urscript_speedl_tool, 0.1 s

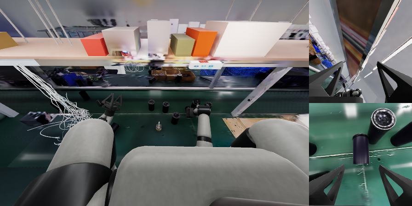R 333 587 465, 8 81 59, 99 -1 -12, 89. L -240 365 427, 40 -69 61, -14 -70 -70, 89. Base. Camera 673, 1 71 71, 100 -1 0

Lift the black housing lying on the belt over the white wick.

speedl(in_tool([0.018, 0.001, 0.013, 0.03, 0.10, -0.04]), a=5) # right
rq_move(0) # right
speedl(in_tool([0.000, 0.000, 0.000, 0.00, 0.00, 0.00]), a=5) # left
rq_move(0) # left
set_base([0.000, 0.000, 0.00])
